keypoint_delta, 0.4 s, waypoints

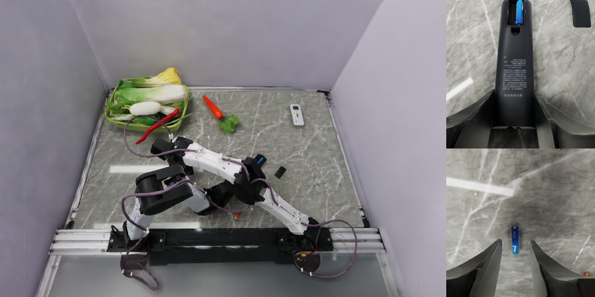R -141 915 437, -6 94 33, 98 -1 21, 37. L 104 935 422, 58 34 74, 78 0 -62, 47. Camera 953, 2 85 52, 100 -2 0

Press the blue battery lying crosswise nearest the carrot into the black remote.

R500502501495500500503501502 L500500500465500528536500471
